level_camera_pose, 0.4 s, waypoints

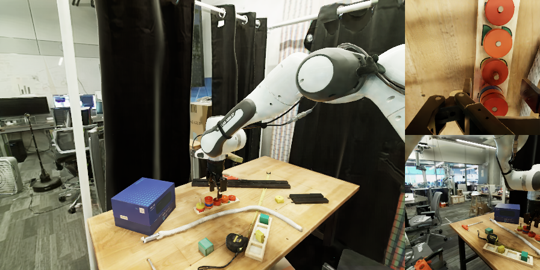R 49 468 790, 0 100 0, 47 0 -88, 58. Camera 532, -1 24 97, 100 2 0
R512617448500600500547500412058

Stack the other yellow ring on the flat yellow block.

R496615439500600500557500418066
